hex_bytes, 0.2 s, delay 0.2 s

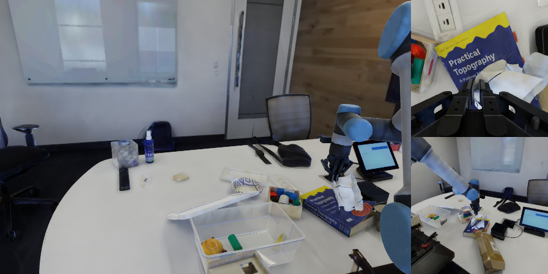R 548 498 930, 0 100 -1, 100 0 8, 9. Camera 661, 1 34 94, 100 -4 0

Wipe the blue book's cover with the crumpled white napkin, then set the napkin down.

77A7CC7FB800800800FFD
